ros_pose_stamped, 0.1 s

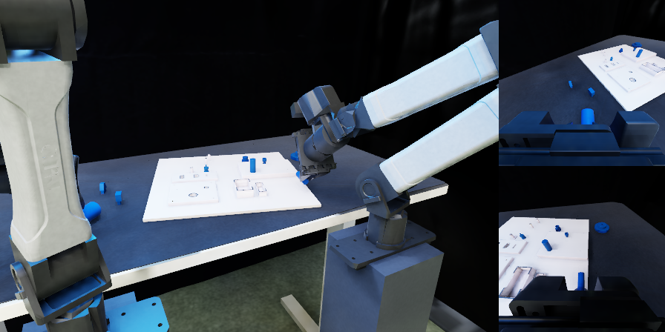R 239 -238 40, 80 -17 -57, -22 -98 -1, 11. L 314 262 49, 70 -55 -45, -64 -77 -5, 40. Camera -364 195 344, 85 -40 -35, -43 -90 -1
right_pose: {position: {x: 0.2391, y: -0.2382, z: 0.0401}, orientation: {x: 0.880, y: -0.101, z: 0.462, w: 0.046}}
right_gripper: {position: 0.0111}
left_pose: {position: {x: 0.3143, y: 0.2617, z: 0.0491}, orientation: {x: 0.797, y: -0.302, z: 0.499, w: 0.158}}
left_gripper: {position: 0.0399}

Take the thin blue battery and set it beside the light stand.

right_pose: {position: {x: 0.2462, y: -0.2244, z: 0.0689}, orientation: {x: 0.890, y: -0.034, z: 0.454, w: 0.016}}
right_gripper: {position: 0.0000}
left_pose: {position: {x: 0.3033, y: 0.2421, z: 0.0831}, orientation: {x: 0.784, y: -0.334, z: 0.482, w: 0.202}}
left_gripper: {position: 0.0387}
